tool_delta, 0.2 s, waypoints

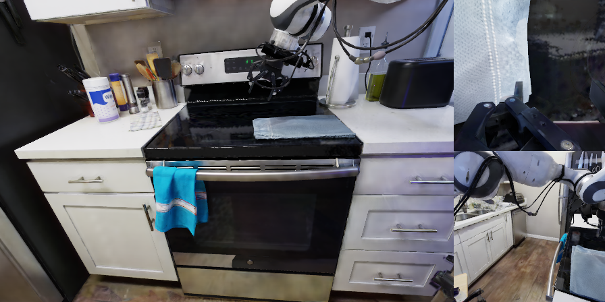R 109 195 838, -41 91 8, -90 -41 11, 73. Camera 325, -3 45 89, 100 8 0

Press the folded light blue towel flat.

R532475444506503500514
